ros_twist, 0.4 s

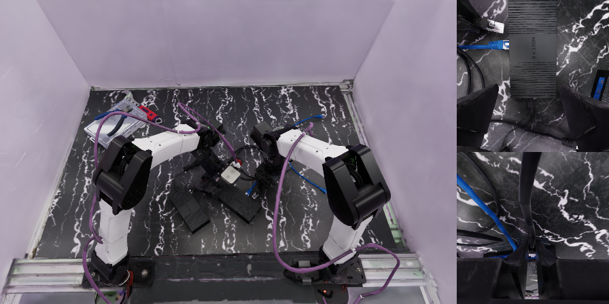R 255 -134 32, -1 -5 -100, -76 -64 4, 10. L 251 -9 41, -46 -56 -69, -76 65 -2, 86. Camera -117 -14 843, 53 -1 -84, -2 -100 0

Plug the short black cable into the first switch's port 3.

right_twist: {linear: {x: 0.001, y: -0.002, z: -0.001}, angular: {x: 0.00, y: 0.00, z: -0.01}}
right_gripper: {position: 0.000}
left_twist: {linear: {x: 0.000, y: 0.000, z: -0.006}, angular: {x: 0.00, y: -0.01, z: 0.00}}
left_gripper: {position: 0.086}
